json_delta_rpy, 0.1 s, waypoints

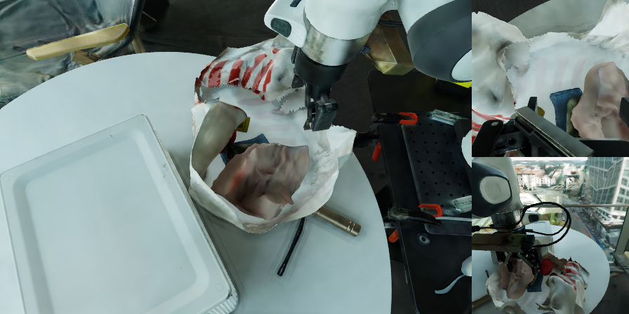R 424 -5 165, 1 -10 -100, -25 96 -10, 87. Camera 518 345 621, 4 -46 -89, -100 -9 0

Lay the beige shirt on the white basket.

{"arm": {"position": {"x": -6.7, "y": 60.3, "z": -18.0}, "rotation": {"roll": 5.4, "pitch": 0.8, "yaw": 4.9}, "grip": 1.00}}
